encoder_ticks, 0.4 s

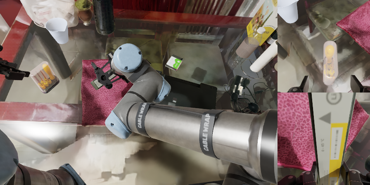R joints -39 -104 -117 -22 70 -79, 549 20 138, 52 11 -85, 68 54 49, 41. L joints -49 -90 -122 -51 56 77, 537 394 183, 45 -36 -82, -63 -78 -1, 70. Camera 67 14 762, 50 -10 -86, -11 -99 6
1603,862,711,1794,2847,1154,41,1491,1019,665,1470,2682,2929,70

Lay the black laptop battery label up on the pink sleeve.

1659,743,822,1592,2753,862,1,1491,1018,665,1470,2682,2929,70
